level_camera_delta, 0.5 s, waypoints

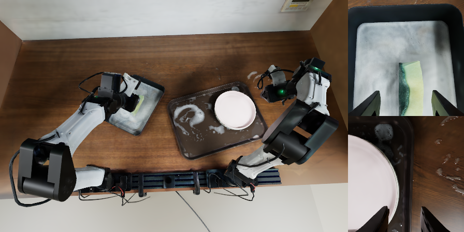R 377 724 376, -20 93 32, 94 9 32, 29. L -178 743 372, 26 82 50, 89 0 -46, 48. Camera 843, -1 93 36, 100 1 0

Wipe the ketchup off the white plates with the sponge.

R486559490499502501499 L500500500500500500501
